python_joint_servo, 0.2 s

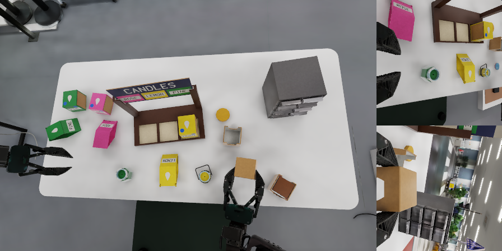R joints 0 -60 69 -107 -18 -28 -77, 351 -273 96, 99 -16 -6, -14 -97 20, 62. L joints 61 89 43 -105 35 -2 -61, 348 317 157, 2 -64 -77, -100 -4 0, 30. Camera 305 -201 861, 24 16 -96, 4 -99 -15
right.servo_j([-0.003, -1.039, 1.203, -1.872, -0.311, -0.495, -1.340])
right.gripper.move(0.062)
left.servo_j([1.068, 1.548, 0.746, -1.835, 0.616, -0.034, -1.071])
left.gripper.move(0.030)

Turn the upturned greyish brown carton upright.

right.servo_j([-0.004, -1.149, 1.216, -2.017, -0.221, -0.150, -1.360])
right.gripper.move(0.055)
